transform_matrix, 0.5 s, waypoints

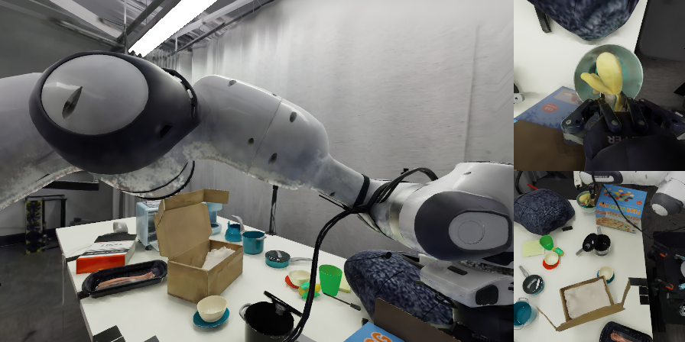R 627 -459 109, 2 -5 -100, 17 -98 5, 38. Camera 182 -407 444, 72 69 -4, 69 -72 4
matrix: 0.985 0.173 0.016 0.627 0.173 -0.984 -0.051 -0.459 0.007 0.053 -0.999 0.109; gripper: 0.038

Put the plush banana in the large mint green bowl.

matrix: 0.985 0.173 0.026 0.634 0.174 -0.983 -0.065 -0.463 0.014 0.068 -0.998 0.095; gripper: 0.000
